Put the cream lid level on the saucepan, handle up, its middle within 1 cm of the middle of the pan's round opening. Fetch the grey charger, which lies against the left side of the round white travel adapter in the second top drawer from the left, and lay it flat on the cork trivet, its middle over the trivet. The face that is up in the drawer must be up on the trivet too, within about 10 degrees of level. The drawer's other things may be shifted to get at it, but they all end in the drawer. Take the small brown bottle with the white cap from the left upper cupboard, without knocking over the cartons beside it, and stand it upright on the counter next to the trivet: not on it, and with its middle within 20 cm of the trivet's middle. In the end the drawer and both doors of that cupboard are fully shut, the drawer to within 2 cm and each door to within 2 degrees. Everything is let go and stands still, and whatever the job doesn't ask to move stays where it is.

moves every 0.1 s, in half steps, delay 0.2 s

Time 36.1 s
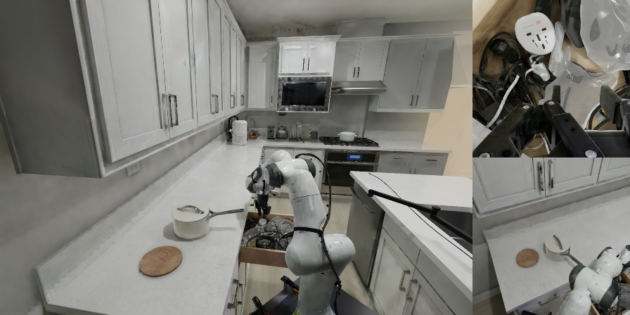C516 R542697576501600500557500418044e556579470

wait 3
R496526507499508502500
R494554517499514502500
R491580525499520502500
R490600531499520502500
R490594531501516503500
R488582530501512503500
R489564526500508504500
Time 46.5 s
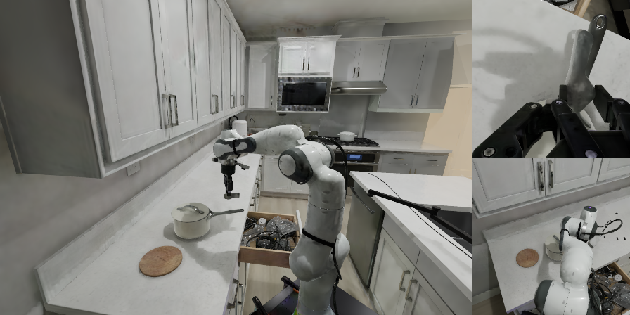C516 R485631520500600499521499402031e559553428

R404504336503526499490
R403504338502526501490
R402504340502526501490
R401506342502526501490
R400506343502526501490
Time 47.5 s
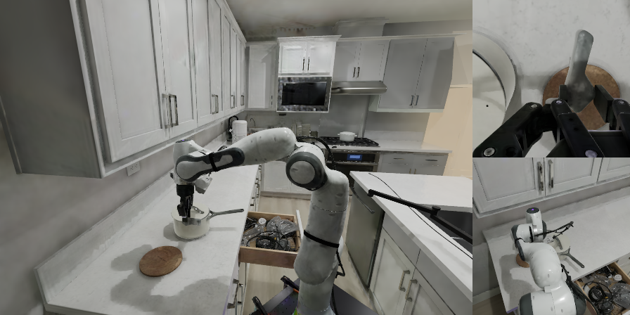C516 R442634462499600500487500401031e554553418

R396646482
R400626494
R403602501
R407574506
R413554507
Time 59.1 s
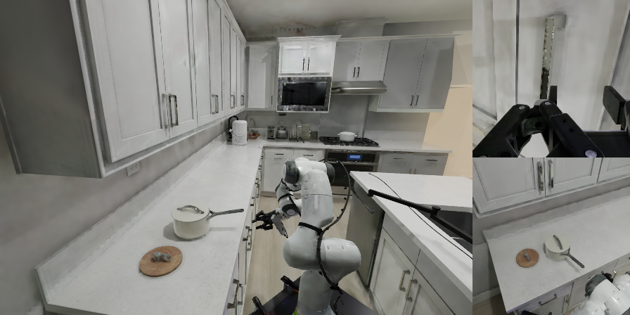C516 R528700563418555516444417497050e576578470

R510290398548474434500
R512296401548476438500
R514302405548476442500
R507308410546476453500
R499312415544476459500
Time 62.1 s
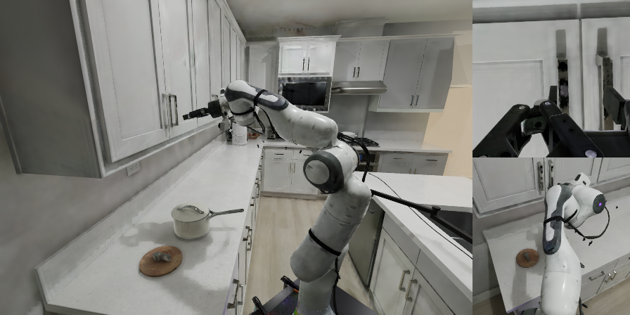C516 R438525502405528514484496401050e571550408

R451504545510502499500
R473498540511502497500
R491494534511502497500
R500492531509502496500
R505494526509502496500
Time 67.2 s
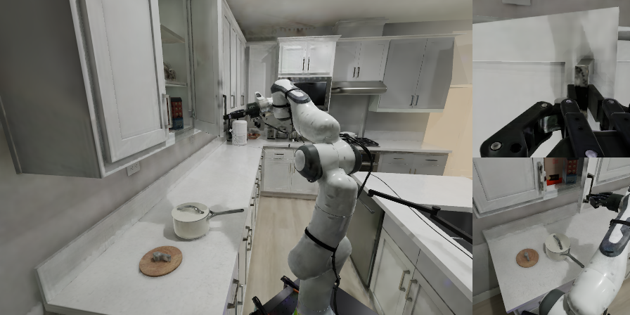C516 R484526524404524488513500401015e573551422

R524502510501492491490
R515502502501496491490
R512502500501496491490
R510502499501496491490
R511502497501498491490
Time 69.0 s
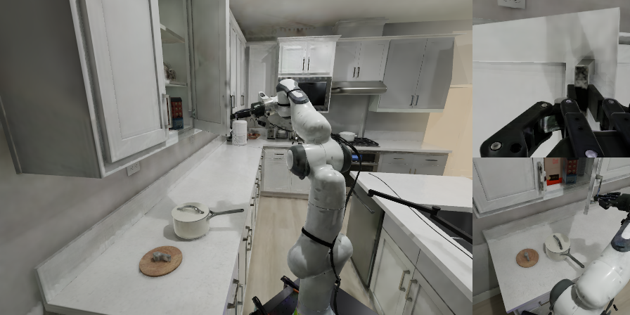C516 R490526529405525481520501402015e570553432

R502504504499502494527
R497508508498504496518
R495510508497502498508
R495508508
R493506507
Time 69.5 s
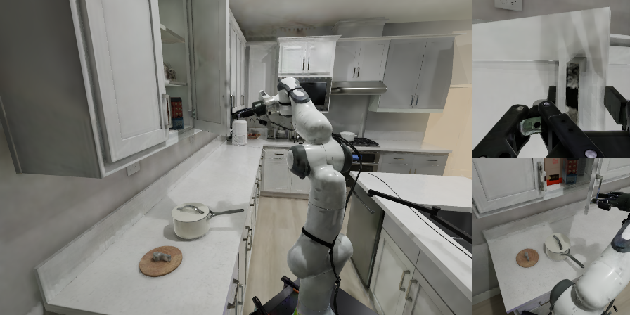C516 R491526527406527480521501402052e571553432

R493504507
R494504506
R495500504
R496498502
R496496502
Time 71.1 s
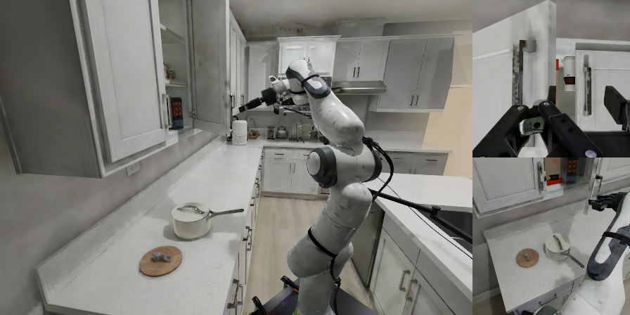C516 R500516507410543505495501400052e580550406

R362494430494522480500
R346496460494520482500
R338492479496516483500
R325494504497512489500
R318496523497506493500
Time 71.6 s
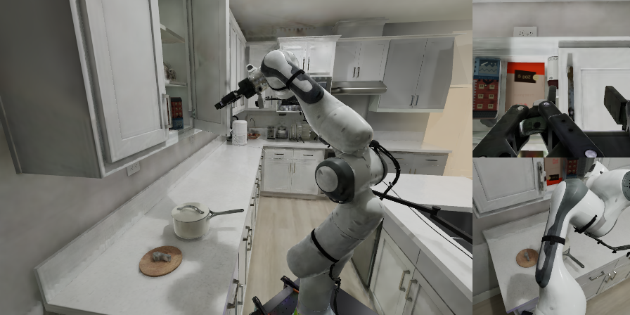C516 R475512486417554517481500402052e578551395

R326508538
R339516543
R369524543
R393528535
R415530527
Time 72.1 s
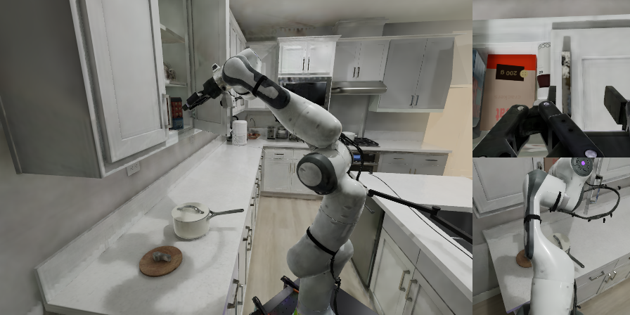C516 R442514487420557520476501403052e566550408

R429532519
R442530513
R450530512
R467520508
R481512504
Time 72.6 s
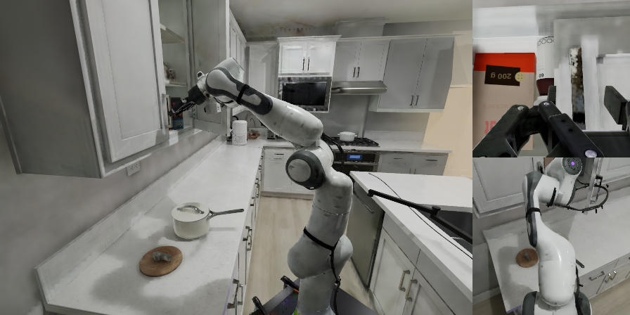C516 R428521492420557519477500403052e559551418

R490504501
R496502500
R496502500
R496504500
R496506500
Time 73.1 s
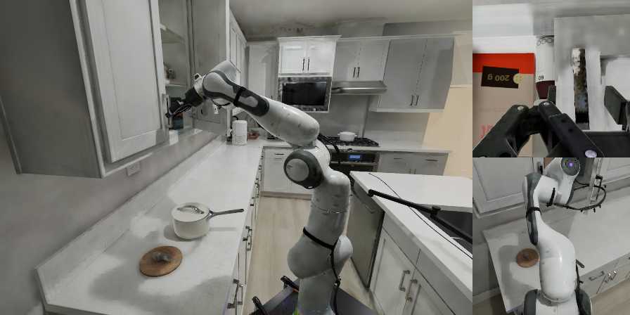C516 R425522493420556519477500403052e558552419

R496506500
R498504499
hold
hold
hold
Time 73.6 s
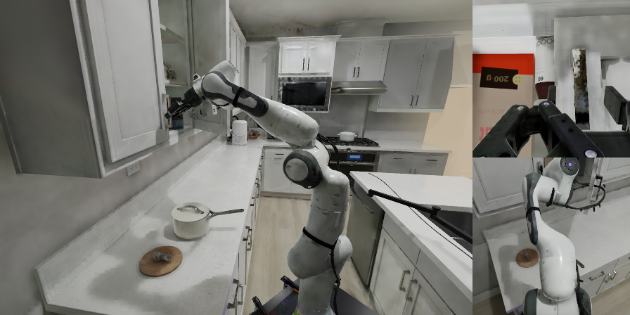C516 R424523493420557519477500403052e557552420

hold
R504502498
hold
hold
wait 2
R502500501501502498460
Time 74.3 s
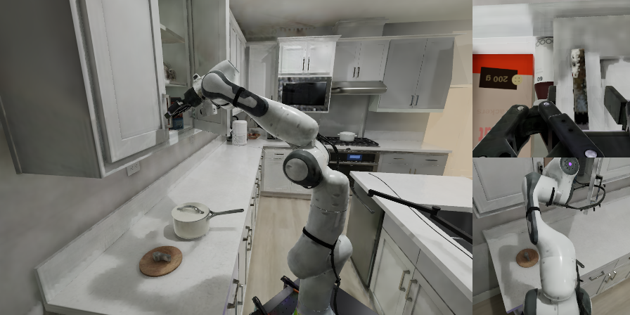C516 R424523493420557519477500403052e557552420

R502500501501502498460
R500500500500500500460
R499500497500500500462
R499500497500500500472
R501500503500500500482
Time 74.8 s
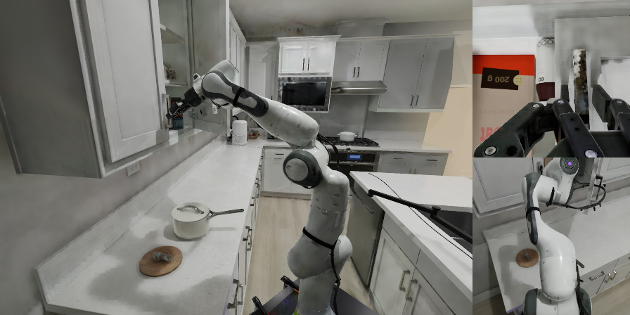C516 R424523493420557519477500403023e557552420

R502502508500502500486
R502502508500502500486
R502502508500502500486
R502502508
R502502508
R501502506
R501502506
R530502497500508500490
R560502488500514500490
R602502469500524500490
R637502454500530500490
R659502434501536503490
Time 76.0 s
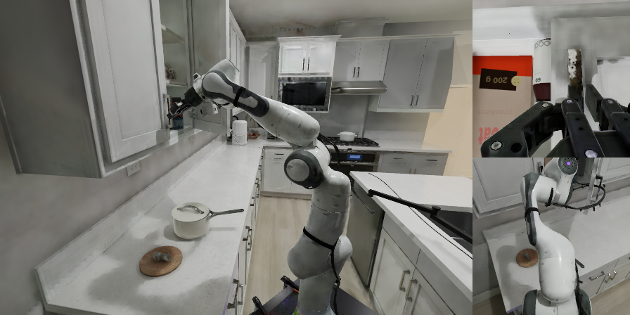C516 R426523491421558520475500403014e559552417

R667502420502538504490
R664502407502538504490
R657502395503536507490
R646502386504534505490
R638502376504534505490
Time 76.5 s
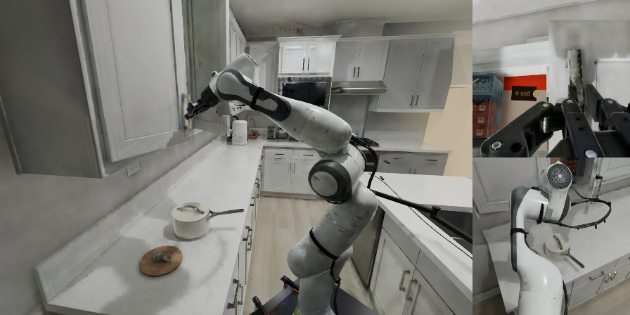C516 R449523481428560535456500410013e573552394

R627502367504534505490
R619502362504532505490
R605502354505532503490
R595502352503532502490
R581502348503532502490
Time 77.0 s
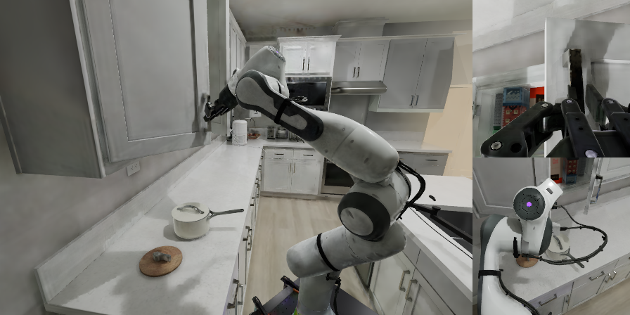C516 R472522461437559550438499422014e584562369

R569502347505532503490
R556502346505532503490
R545502344503532502490
R535504342504532500490
R524504341503532499490
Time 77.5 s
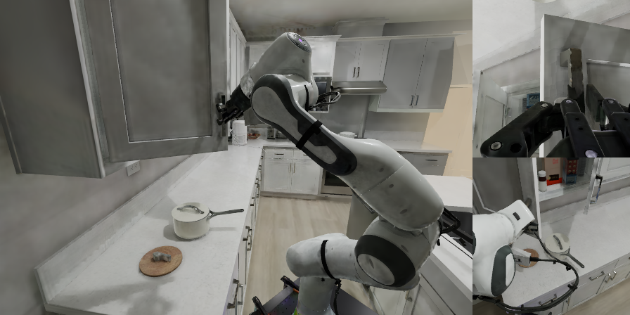C516 R486522435448558562423499436015e587575352

R512504352503530499490
R505504364501528498490
R498504393499522497490
R496504420499516497490
R496504450499508497490
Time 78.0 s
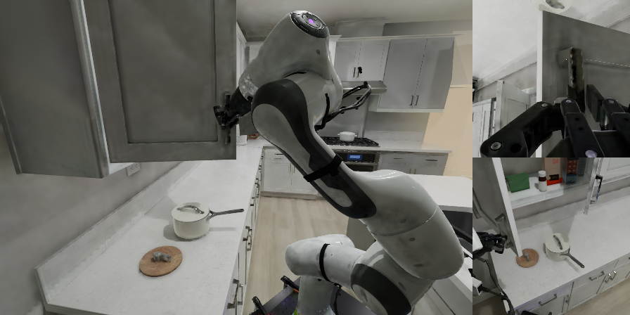C516 R491522408460556572412499452015e583584344

R496504472
R497504482
R498504485
R498504485
R498504485
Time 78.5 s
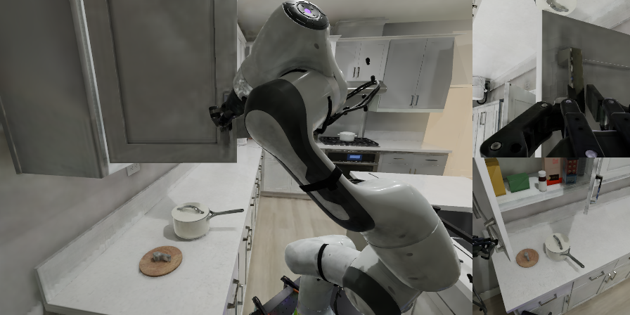C516 R490522402464556575410499457015e579585343

R497504486
R496504488
R496504491
R497504493
R498504496
R498504499
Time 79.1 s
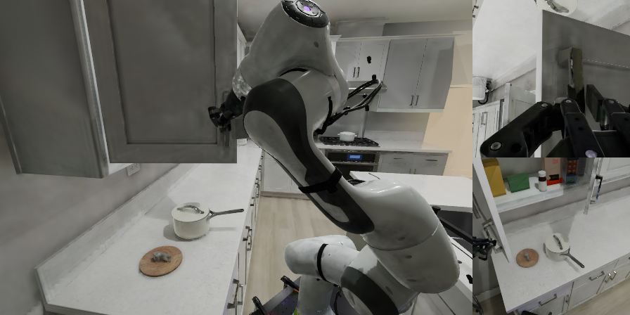C516 R490522400465556575409500458015e578585343

R497504501
R499504502
R499504502
R499504502
R499504502
R499504502
R498504503
R498504503
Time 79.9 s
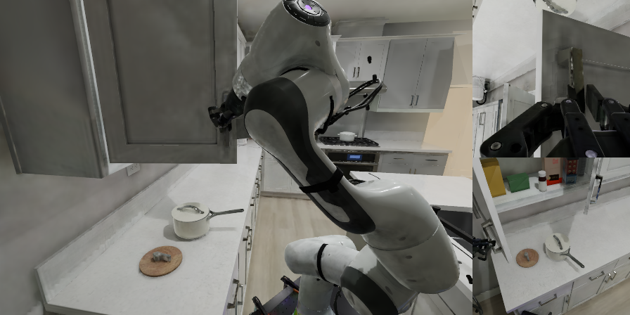C516 R490522400465557574410500457015e578585343

R498504503498500499529
R498504503498500499529
R498504503498500499529
R500496504502502501520
R500494504502502501511
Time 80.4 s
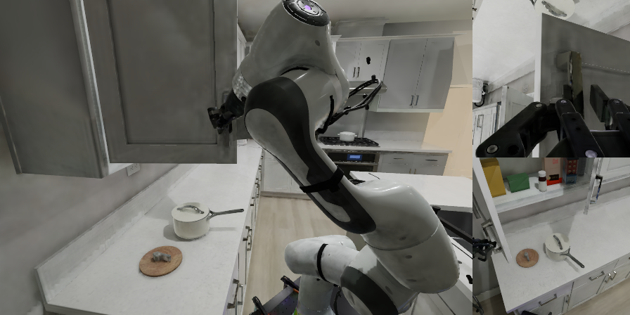C516 R490523399465558573410501456028e578585343

R501492503
R501492503
R501492503
R501492503
R501492503
R501492503
R501492503
R499494502
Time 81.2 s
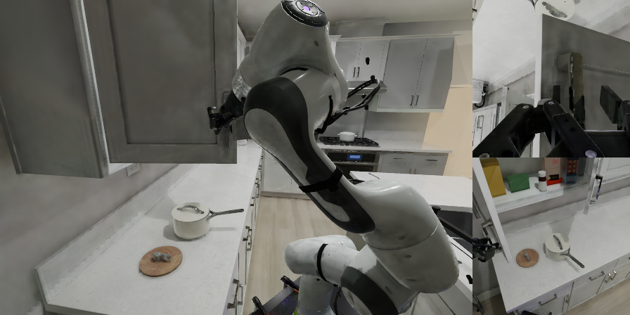C516 R490524400465558573410501456044e578585343

R511476474
R523458448
R565452453499484502500
R603456470497468501500
R633480521494448499500
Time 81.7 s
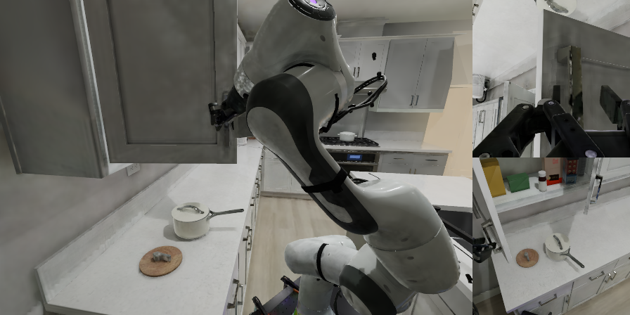C516 R492520397464556575410501456044e579584344

R647508559493432496500
R596526607495430497500
R541536639498434499500
R471538652500450500500
R425534654502464501500
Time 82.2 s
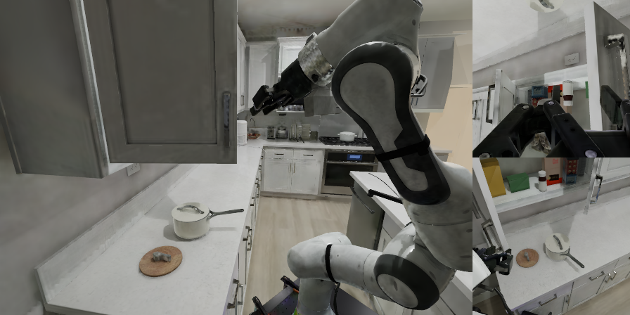C516 R514511405443555561427500432044e598583349

R397526650503470502500
R389518648502472504500
R388514645501472503500
R390510643500470504500
R382508636500470504500
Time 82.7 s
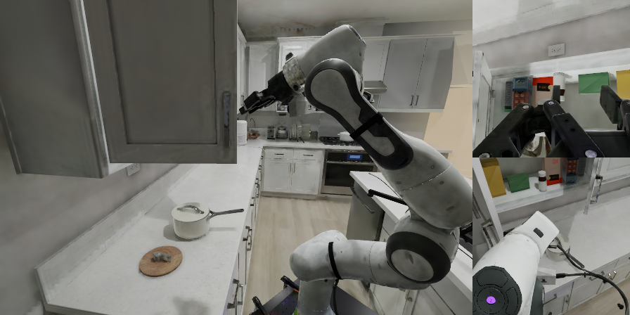C516 R504513436432552551440501420044e605577359

R375508629500468504500
R362508619498470503500
R351506610498472503500
R340502598498476503500
R331502593499476502500
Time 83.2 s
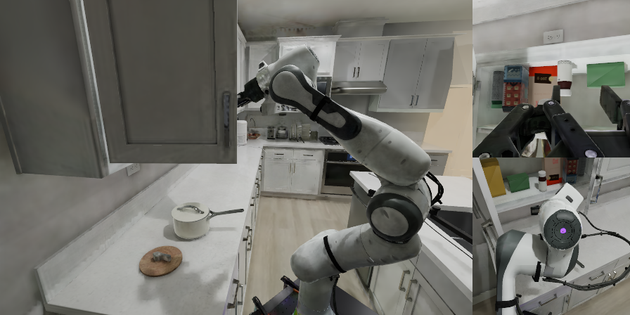C516 R485513465425549544450501413044e599563375

R323502583497478501500
R318502577497480501500
R326500564497482501500
R337500554497482501500
R367498535497484501500
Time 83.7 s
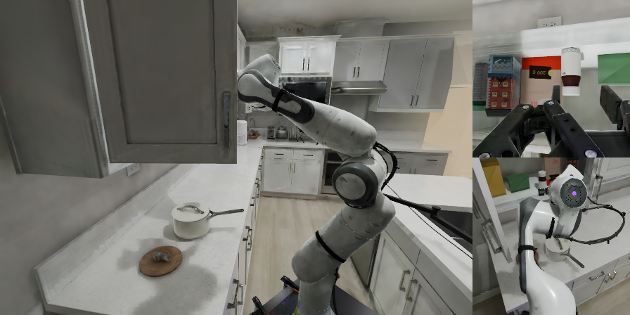C516 R458515486422549539456501410044e584552394

R395496522499486502500
R429494501499490502500
R451494484499490502500
R466496474500492500500
R474498470500492500500
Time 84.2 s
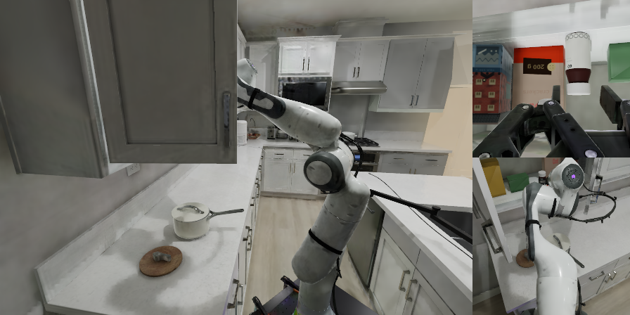C516 R441515496420548535460500408044e570550408

R476504471498492499500
R475508472498492499500
R479510477498494499500
R487508487
R494504494
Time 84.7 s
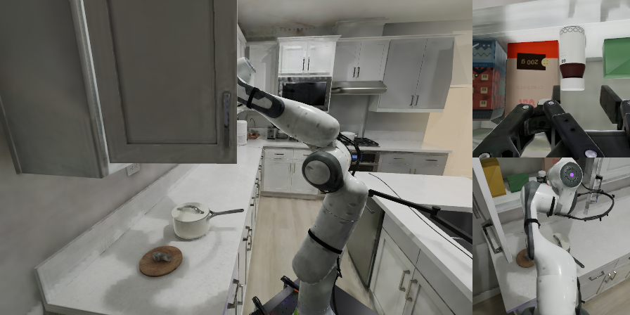C516 R438514494419548533462500407044e569550409

hold
hold
hold
R480512509498500499536
R458524519498500499536
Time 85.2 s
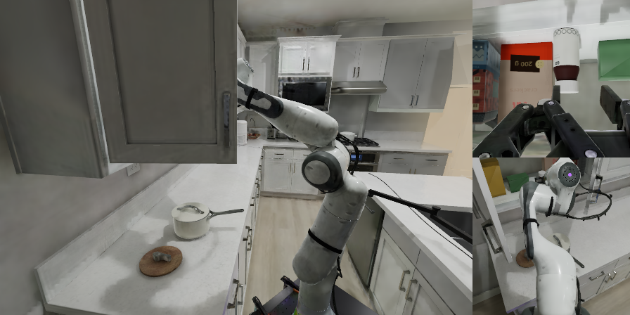C516 R437515493419548532463500407044e569550410

R421544533500500500532
R390556544500500500523
R380558548502502501513
R382554549
R403540543
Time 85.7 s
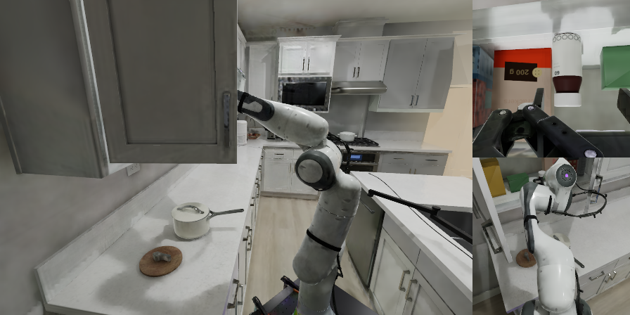C516 R427522496419549531464500407078e564551414

R418528536
R441514527
R454506521
R471498513
R483492508
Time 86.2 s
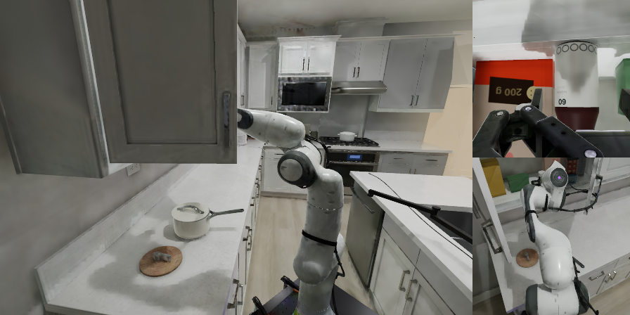C516 R411532503419550531465501406079e552553423

R492490505
R496490502
R497492501
R497494501
R497496501
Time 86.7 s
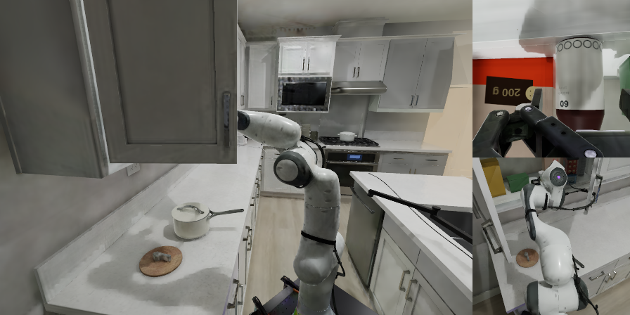C516 R408532504419549531465501406079e550554425

R498498503
hold
hold
hold
hold
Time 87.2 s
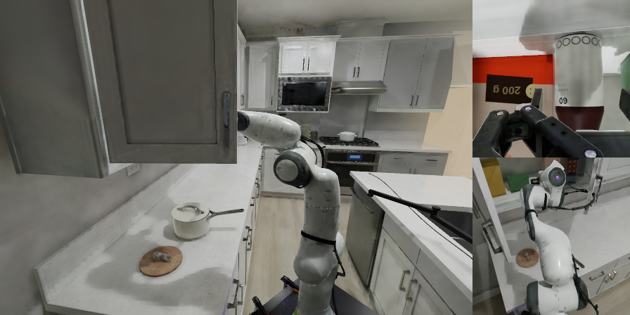C516 R408532504419549532463500407079e550555425

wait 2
R502500501500500500460
R502500501500500500460
R502500501500500500460
R502500501500500500460
R502500501500500500460
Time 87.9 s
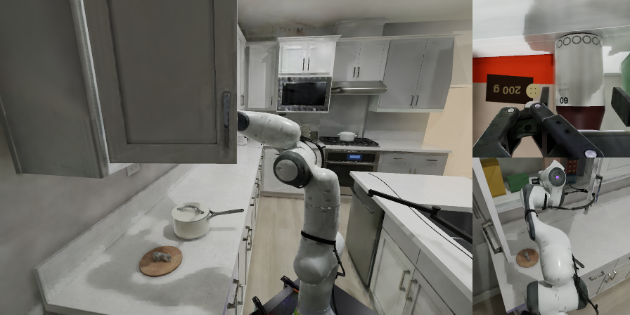C516 R408532504419548532463500407061e550555426

R503500499500500500460
R501500498500500500460
R501500498500500500460
hold
hold
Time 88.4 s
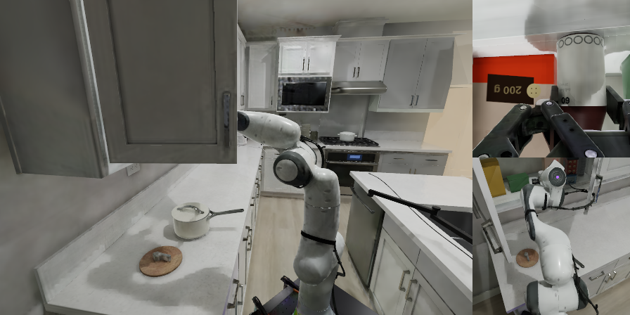C516 R408531504419548532463500407047e550554425

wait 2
R519486493
R537470486
R577470470
R612474452
R642496435
R660516425499494494490
R656564423498490492490
R648606425498488492490
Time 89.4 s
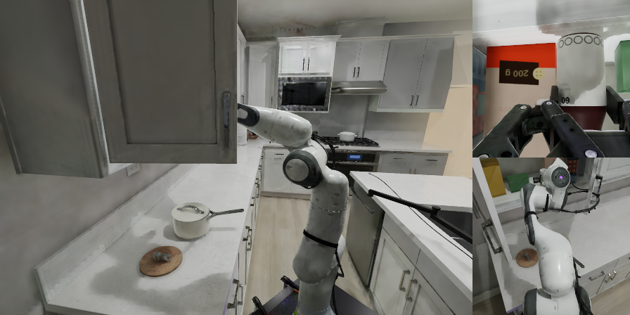C516 R419524501418546533462499407047e559552419

R617652434499484494490
R586680441499480497490
R562694446500478500490
R550696451500478500490
R545692450502476501490
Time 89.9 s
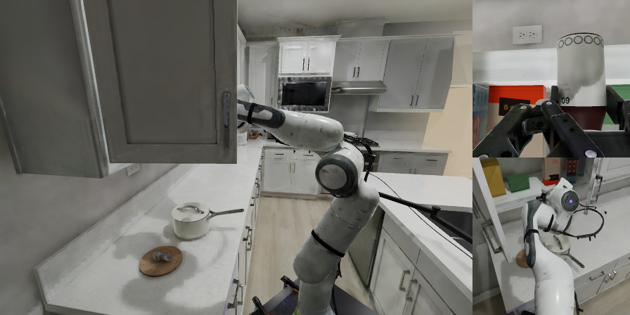C516 R437542490417549526470500405047e577550403

R543682447501476503490
R539674437501472503490
R536668428500470504490
R528658414501466506490
R521652402501462506490
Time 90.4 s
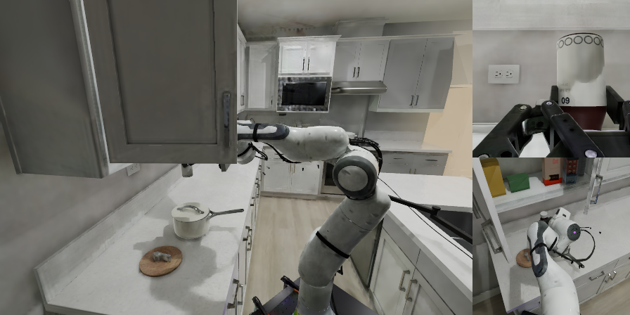C516 R441578482415551513485500401047e587552402

R513642388501460506490
R509634380501456506490
R500624371500454507490
R496616363499452506490
R491610360499450506490
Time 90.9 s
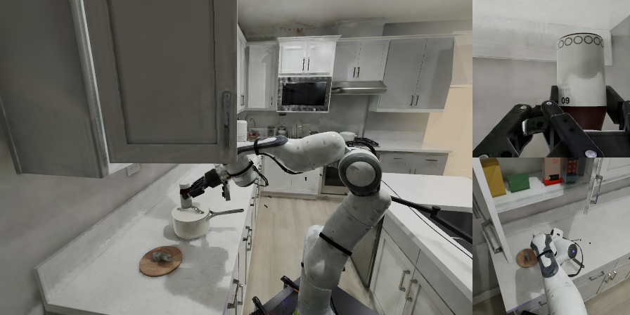C516 R441607465414551493509500400047e592552409

R485608361499448506490
R481610363499450506490
R478612369497450505490
R481616391498460503490
R483620414500468504490
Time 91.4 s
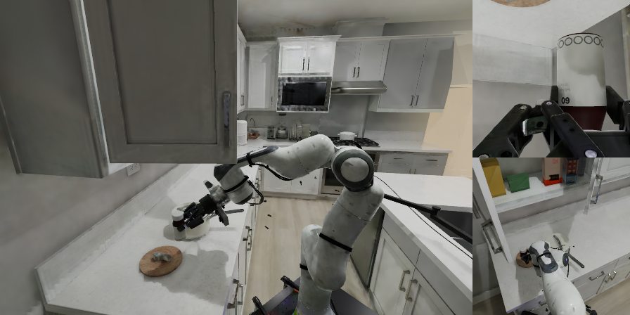C516 R439629438421550466539500408047e587551414

R488618448499480506490
R492614471499488506490
R495600490499494506490
R495586497499496506490
R496562500499498506490
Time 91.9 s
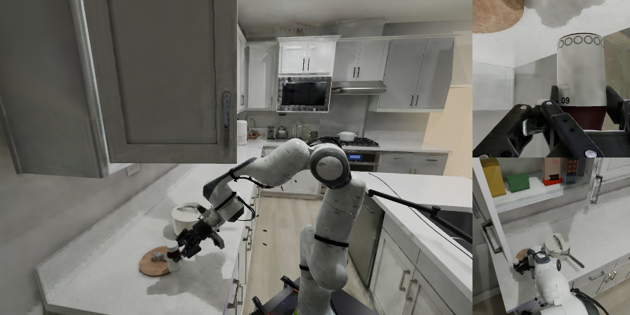C516 R437652425428551453554499416047e570550416

R493542500499500506490
R492528502497500508490
R489520503499500509490
R491520504499500509490
R491520504499500509490
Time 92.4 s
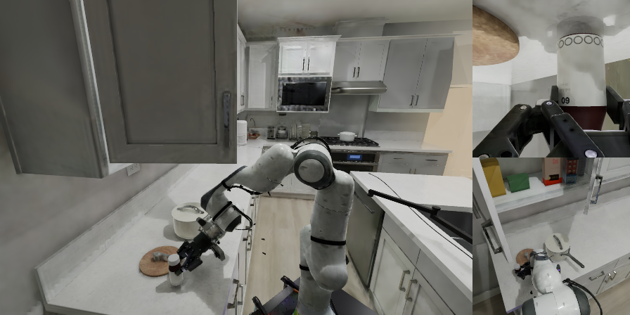C516 R438664424429551452555498417047e560551417

R491512504499500506490
R490504505499502506490
R491500506500502507490
R494500506500502507490
R495500504
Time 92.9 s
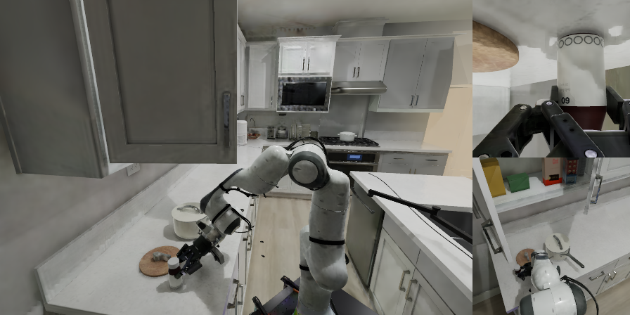C516 R437668424429550451556499417047e556552417

R497500505
R498500503
hold
hold
hold
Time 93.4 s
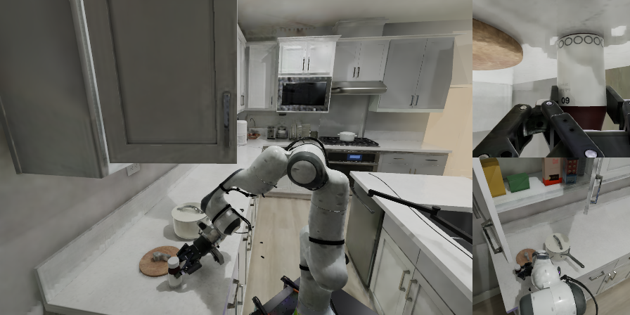C516 R437668425427548452555500416047e555552417

hold
hold
hold
hold
hold
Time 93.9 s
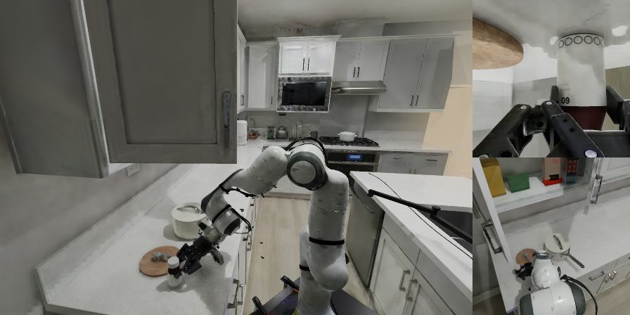C516 R437668425427548452555501416047e555552417

R500500500499500497527
R500500500499500497527
R500500500499500497527
R502500501499500497520
R502500501499500497511
hold
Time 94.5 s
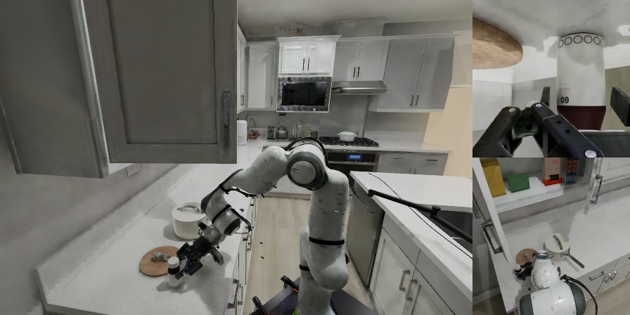C516 R437668424427548452555500417069e555552417

hold
hold
hold
hold
hold
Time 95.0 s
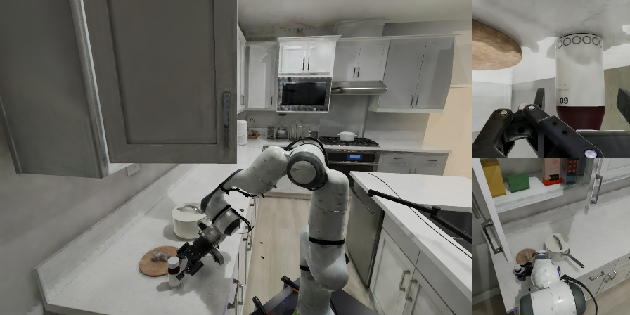C516 R437668424427548452555500417075e555552417

hold
hold
R521474515504500498500
R545450530506500494500
R577410546509502489500
R604376556509504489500
